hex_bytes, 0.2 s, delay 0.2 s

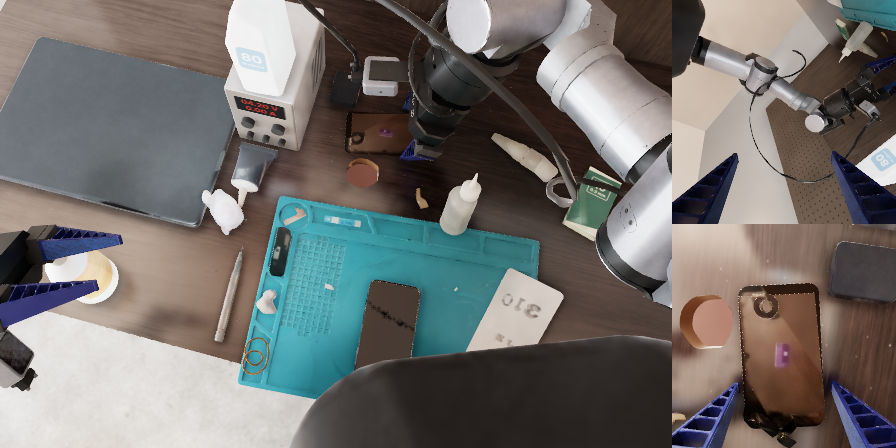R 99 765 408, -35 94 3, 9 1 100, 79. L -216 534 148, 99 -1 11, -7 70 71, 82. Camera 777, 0 94 33, 100 0 0

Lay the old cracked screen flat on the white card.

8027FE7FC8008008003C6800800800800800800348
